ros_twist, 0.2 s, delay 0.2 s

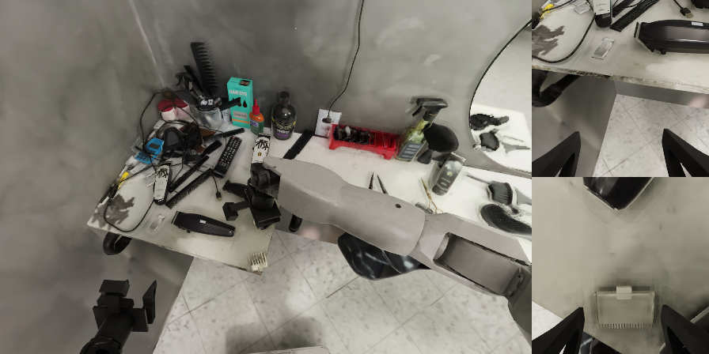R 499 44 27, -4 12 -99, 96 27 -1, 59. L 331 340 71, 86 -8 -51, -13 -99 -7, 63. Base. Head -5 56. Camera 166 55 726, 56 -5 -82, -9 -100 0

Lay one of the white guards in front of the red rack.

right_twist: {linear: {x: 0.001, y: 0.003, z: -0.022}, angular: {x: 0.00, y: 0.00, z: 0.00}}
right_gripper: {position: 0.060}
left_twist: {linear: {x: 0.000, y: 0.000, z: 0.000}, angular: {x: 0.00, y: 0.00, z: 0.00}}
left_gripper: {position: 0.064}
cmd_vel: {linear: {x: 0.000, y: 0.000}, angular: {z: 0.00}}
head: {pan: 0.00, tilt: 0.00}
